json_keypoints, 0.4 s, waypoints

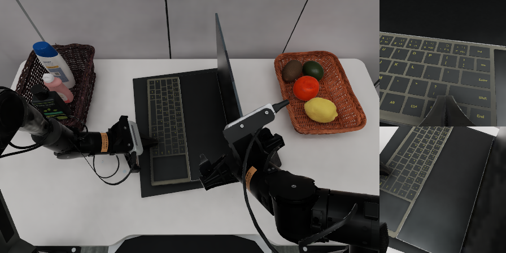R 221 -76 201, 69 26 -68, 47 -87 14, 100. L 316 102 28, 26 -80 -54, -95 -31 -1, 0. Camera -3 2 688, 49 0 -87, 0 -100 0
{"right": {"points": [138.5, -106.3, 282.4, 192.8, -23.5, 192.0, 248.9, -127.7, 209.3]}, "left": {"points": [284.4, 198.0, 93.1, 306.6, 99.3, 27.8, 325.6, 105.5, 27.9]}}

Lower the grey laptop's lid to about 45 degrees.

{"right": {"points": [117.2, -47.2, 240.4, 164.4, 26.2, 138.6, 237.9, -57.2, 182.8]}, "left": {"points": [282.0, 197.9, 90.9, 302.6, 101.4, 21.9, 321.6, 107.5, 21.9]}}
